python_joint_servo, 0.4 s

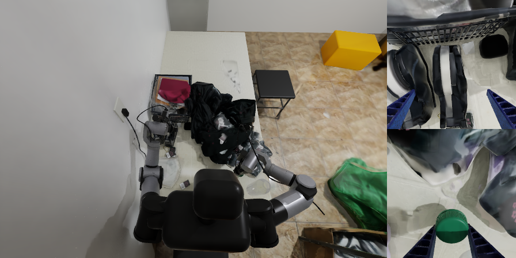R joints -42 -70 55 -117 -65 77 -49, 269 -271 43, 1 0 -100, 26 -96 0, 42. L joints -47 22 8 -87 20 97 91, 547 245 173, 50 -8 -86, -15 -99 1, 103. Camera 8 45 1252, 44 2 -90, 3 -100 0
right.servo_j([-0.726, -1.215, 0.963, -2.039, -1.142, 1.353, -0.850])
right.gripper.move(0.042)
left.servo_j([-0.821, 0.383, 0.140, -1.527, 0.348, 1.692, 1.580])
left.gripper.move(0.103)

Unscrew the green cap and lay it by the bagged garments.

right.servo_j([-0.671, -1.153, 0.958, -1.975, -1.079, 1.337, -0.877])
right.gripper.move(0.036)
